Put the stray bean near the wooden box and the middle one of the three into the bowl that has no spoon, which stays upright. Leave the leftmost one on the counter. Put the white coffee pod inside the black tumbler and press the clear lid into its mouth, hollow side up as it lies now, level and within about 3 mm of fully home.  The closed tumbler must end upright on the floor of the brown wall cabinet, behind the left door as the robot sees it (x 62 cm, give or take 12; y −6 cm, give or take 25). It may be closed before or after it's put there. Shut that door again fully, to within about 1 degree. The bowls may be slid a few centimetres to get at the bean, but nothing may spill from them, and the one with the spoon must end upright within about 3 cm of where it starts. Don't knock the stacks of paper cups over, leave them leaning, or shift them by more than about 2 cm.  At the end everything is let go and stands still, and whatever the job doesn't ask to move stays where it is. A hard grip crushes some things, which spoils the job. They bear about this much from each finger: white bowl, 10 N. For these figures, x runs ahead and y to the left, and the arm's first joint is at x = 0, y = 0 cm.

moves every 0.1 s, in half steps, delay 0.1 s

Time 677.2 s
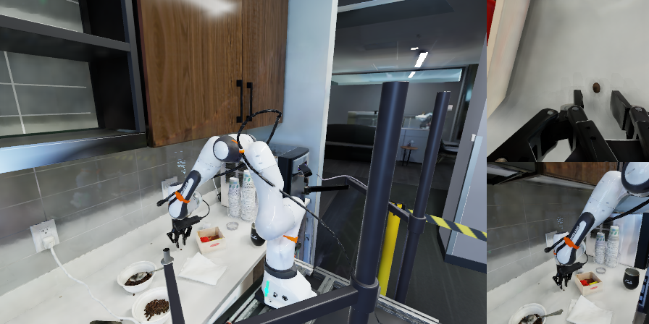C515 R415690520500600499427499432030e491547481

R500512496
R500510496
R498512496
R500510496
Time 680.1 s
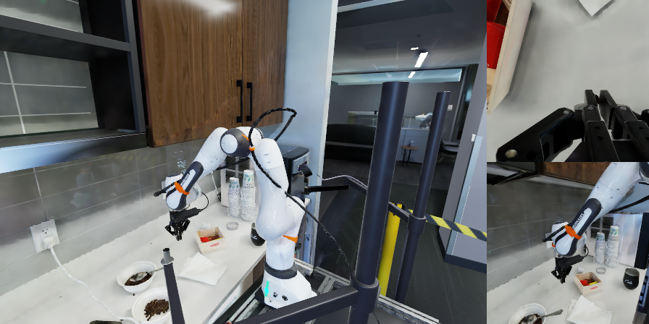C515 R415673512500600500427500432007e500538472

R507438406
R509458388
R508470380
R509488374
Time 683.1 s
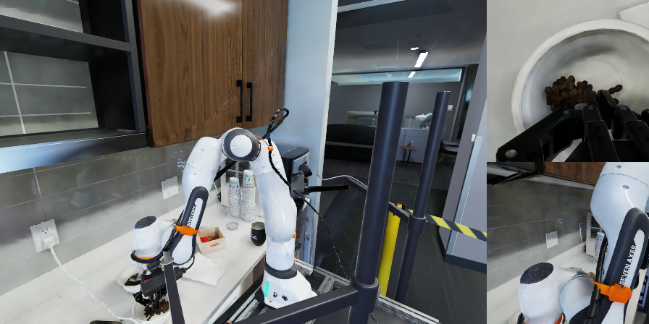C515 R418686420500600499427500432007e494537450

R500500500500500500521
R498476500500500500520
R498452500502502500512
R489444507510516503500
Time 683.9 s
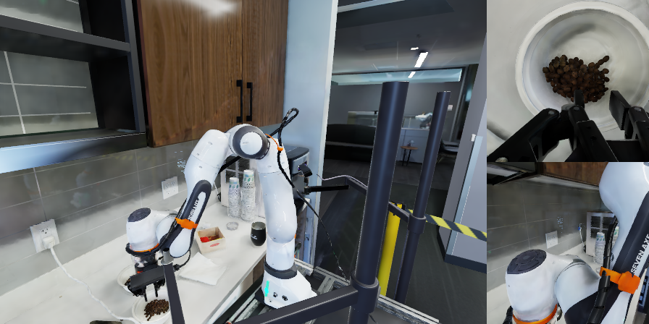C515 R411675424496599513412502453028e497535446

R410510535527546511500
R408508535527546511500
R412506533527542509500
R435506526518528506500
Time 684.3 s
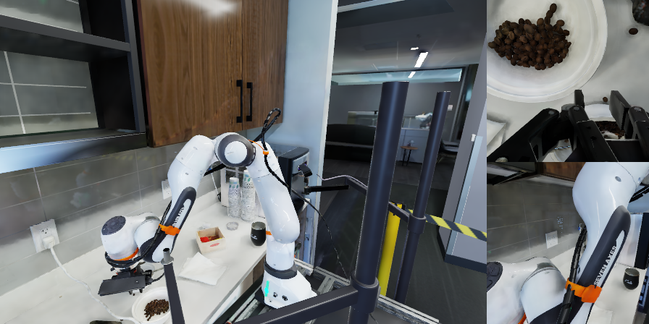C515 R396676430496595530402502481028e488541444

R450506517510516503500
R477504512504506502500
R493502505
R500502498
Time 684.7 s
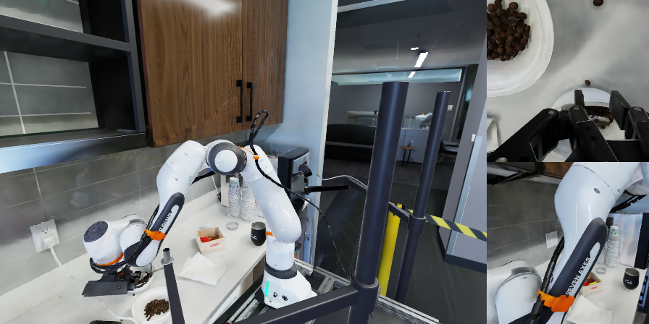C515 R388677433497593537400500492028e481547442

R500502502
R498500504
hold
hold
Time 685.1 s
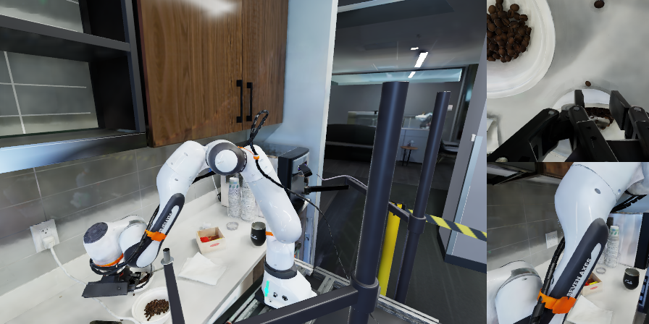C515 R388677433497593537400500492028e481547442

R497522510
R496544518
R496562524
R494562521
R494544518
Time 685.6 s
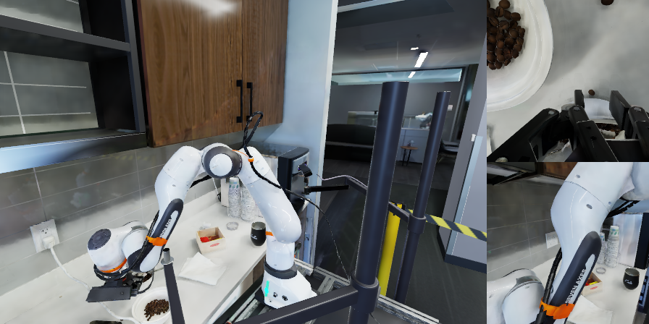C515 R388687437497593537400501492028e477551443

R494532516
R496516516
R496508518
R496504518
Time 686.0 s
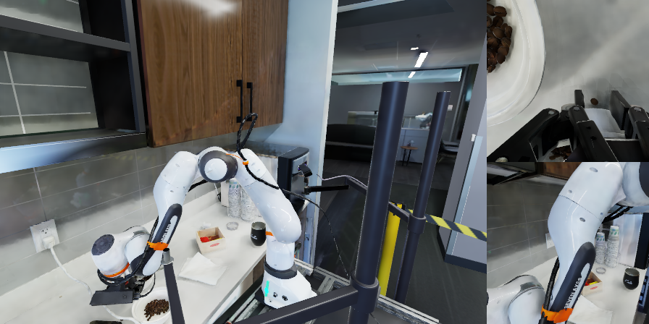C515 R387691440497593537400500492028e474553444

R498504518
R498504516
R498504516
R499506510
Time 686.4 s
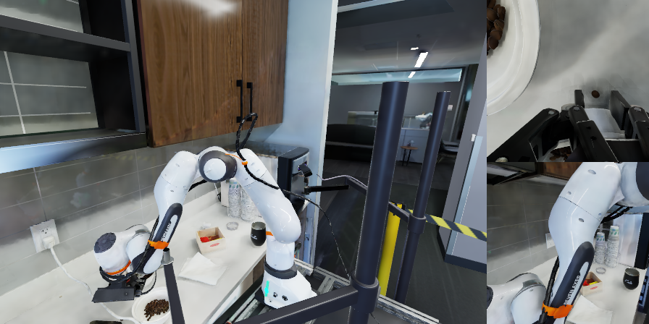C515 R387692444497593537400500492028e474553445

R500508504
R500506500
hold
hold
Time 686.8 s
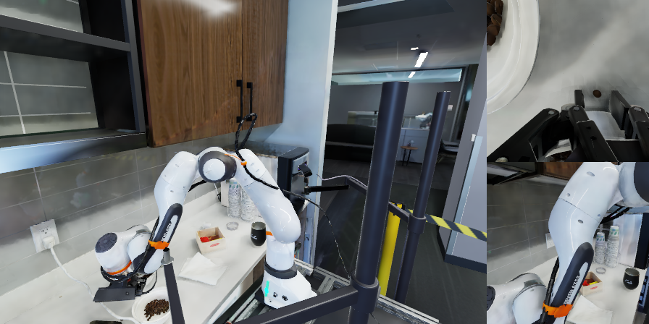C515 R387693445497593537400500492028e474554445

hold
R498502502
R500504504
R500504502
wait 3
R500500500500500500472
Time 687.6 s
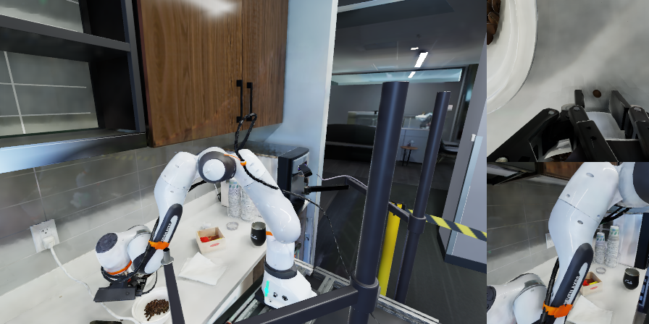C515 R387693445497593537400500492028e474554445

R500500500500500500472
R500500500500500500475
R502502500500500500484
R502502500500500500493
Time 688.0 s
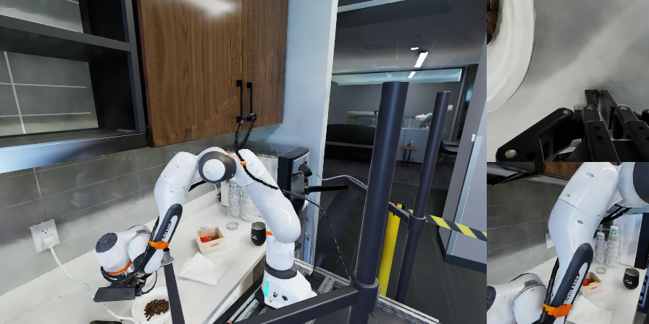C515 R386693445497593537400500492008e474554445

R502502500500500500493
R503494490500500500493
R504486480
R505466472
R503448474
R507432473
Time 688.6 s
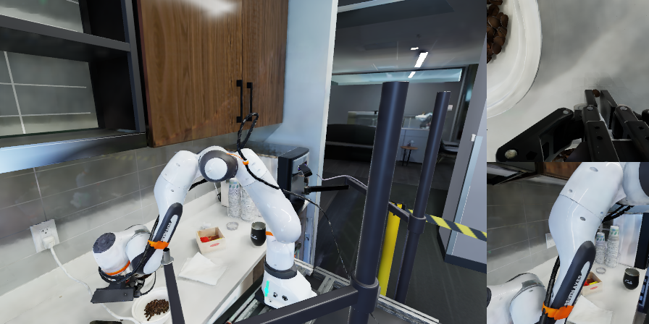C515 R387689441496593537400500492008e476552444

R511428469
R527442467492492497493
R537462470486486495493
R568486467477478492493
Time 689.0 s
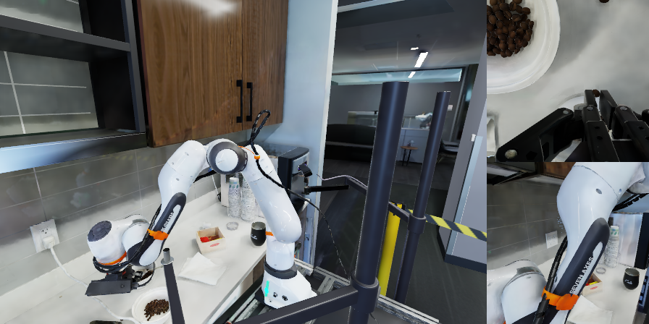C515 R390677434496594535401500488008e483545443

R584492460471472491493
R595500455469470493493
R590504461471472493493
R572524465473474493493
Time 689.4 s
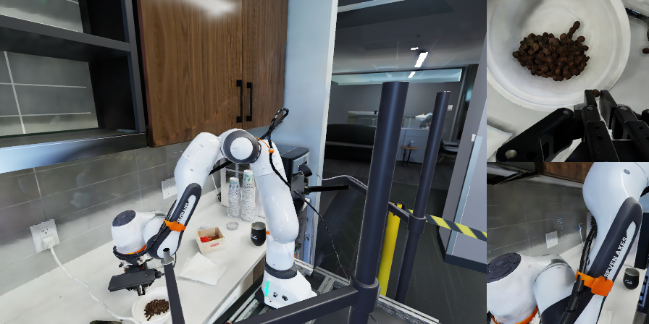C515 R406676426497599516405502468008e493537446

R555534471475476493493
R534534483482484496493
R521528488488490497493
R511522491496494500493
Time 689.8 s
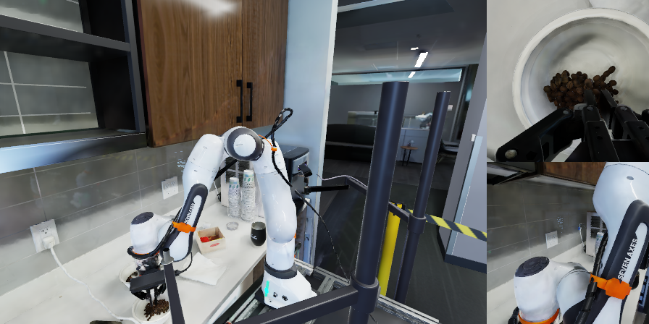C515 R417683422500600501411500455008e496536448

R511522491
R504514496
R500504498
R496496502
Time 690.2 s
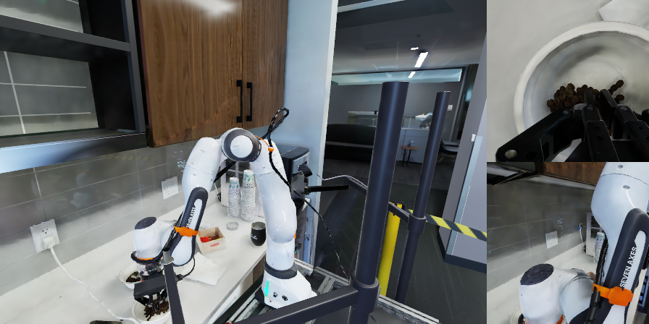C515 R419686420500600499411500454008e494537449

hold
hold
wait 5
R500500500500500500540
R500500500500500500540
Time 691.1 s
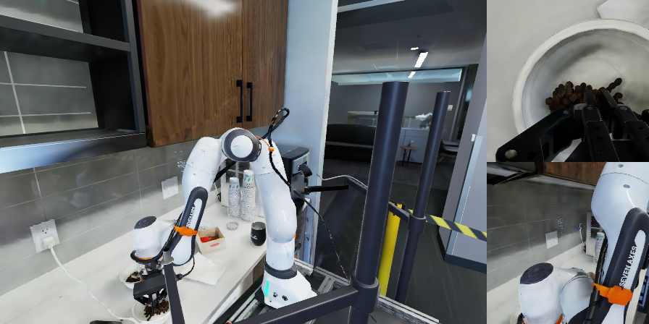C515 R418686420500600500411500453008e494537448

R502478502500500500540
R504454504500500500540
R512448517500496500537
R521460528500490500529
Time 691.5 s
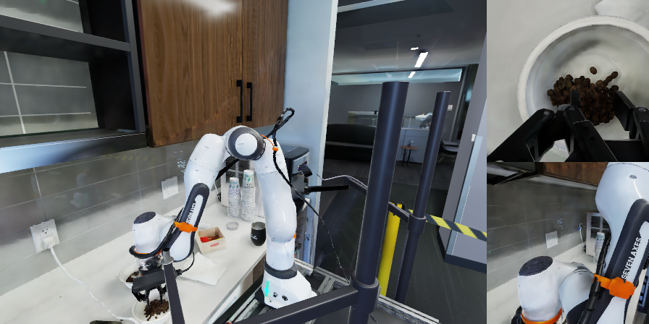C515 R419680421500600500412500453039e498535448

R533486556498486500520
R541494574498482500512
R553498596498478500500
R560498604500476502500
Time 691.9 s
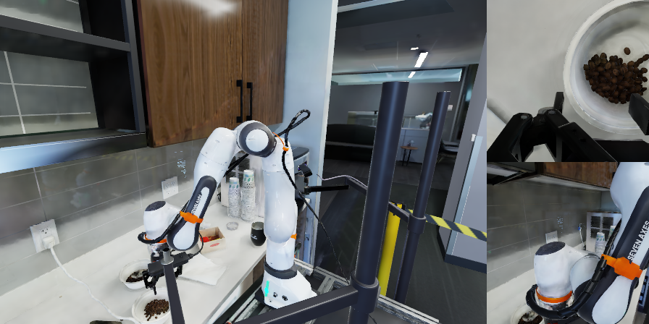C515 R426676434501600500418501443064e508530448

R561498609500476502500
R561500609498476502500
R555500608498476502500
R553500614498474502500
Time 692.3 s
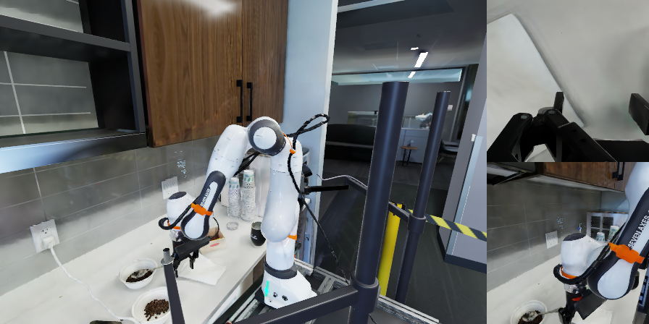C515 R438676457501600500430500429064e518528449

R549500615500474500500
R543500617500476500500
R532498620500476502500
R528500621500474502500
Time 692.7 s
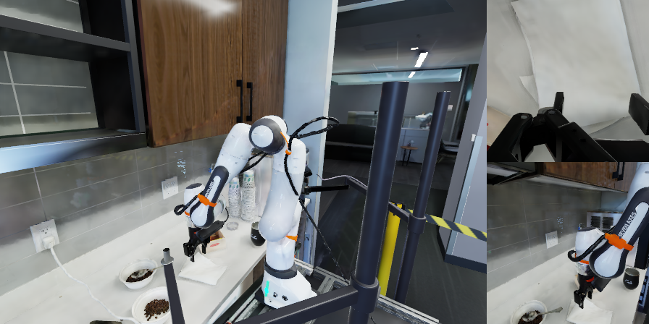C515 R448676481501600499444500417064e522527452

R518502624500474500500
R512504626500474500500
R501502627500474500500
R495500626500476500500
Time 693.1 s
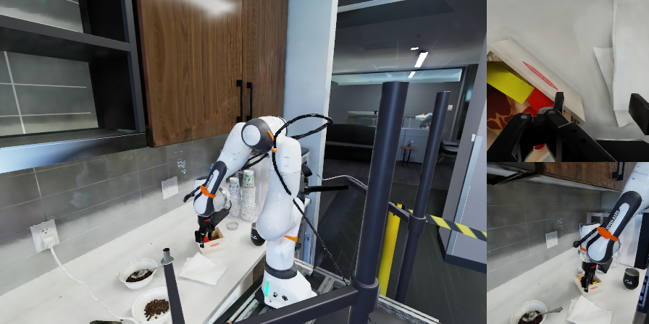C515 R452676507500600500462500408064e519528460

R486502623498476498500
R480502623498476498500
R473502624498476500500
R473502624500474500500
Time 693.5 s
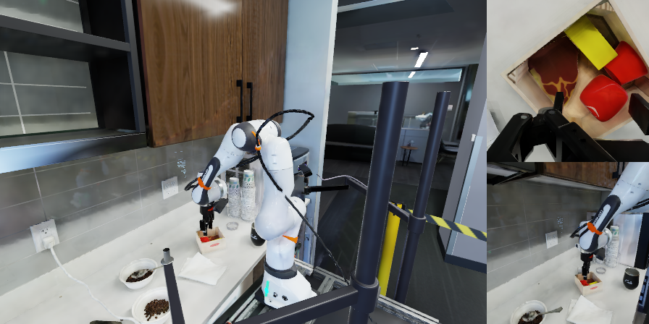C515 R450675533501600500479500402064e511533471

R473504624498474500500
R472506624498476500500
R474510616498478500500
R475514608500480500500
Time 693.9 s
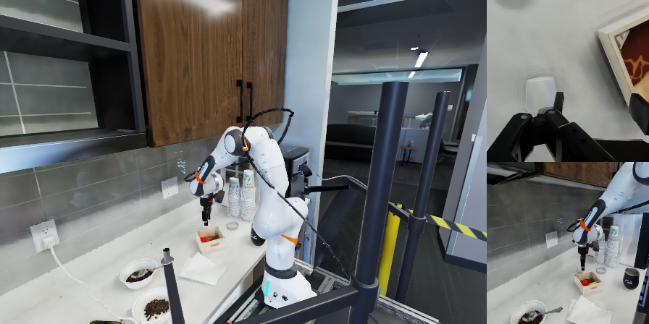C515 R445676558501600500498500400064e504541484

R484520575500490500500
R491522549
R496514518
R495504506
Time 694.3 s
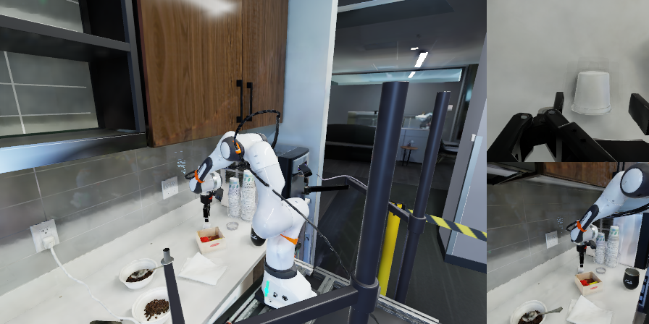C515 R443679572501600500504500400064e500548493

hold
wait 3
R495516493
R489530487
R489544491
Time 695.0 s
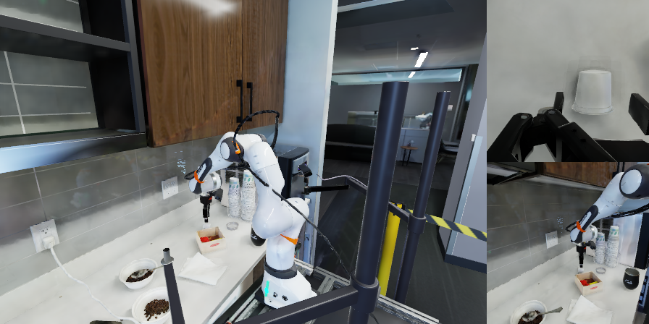C515 R441682571501600499504499400064e499550494

R494546497
R498534504
R498526504
R498512504
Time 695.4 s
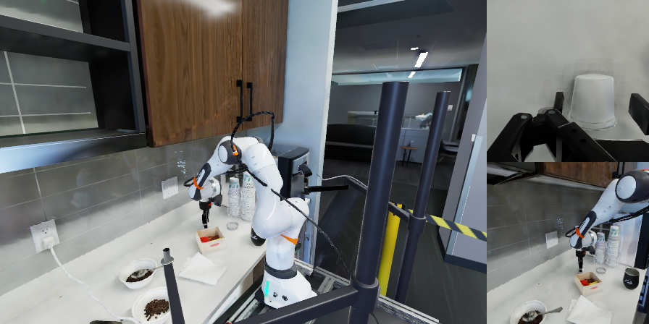C515 R441689571501600499504499400064e497553496

R498504502
hold
hold
hold
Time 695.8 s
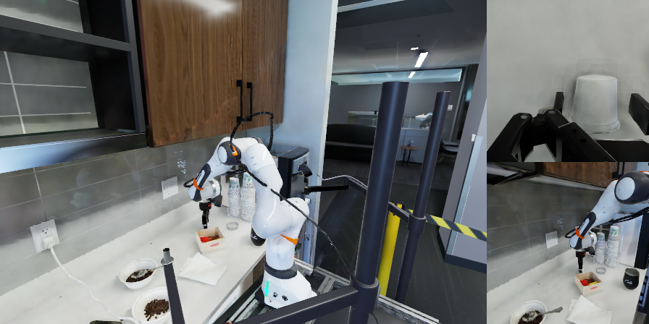C515 R441690571501600500504500400064e497554496

hold
R500500500500500500460
R500500500500500500460
R500500500500500500460
R500500500500500500460
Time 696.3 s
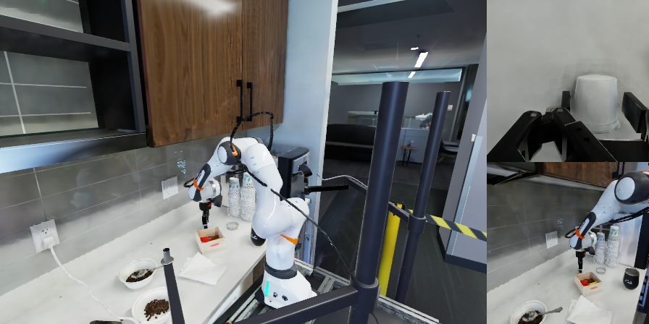C515 R441690571501600500504500400043e497553496

R500500500500500500460
R500502500500500500463
R500502500500500500463
R502484500500500500463
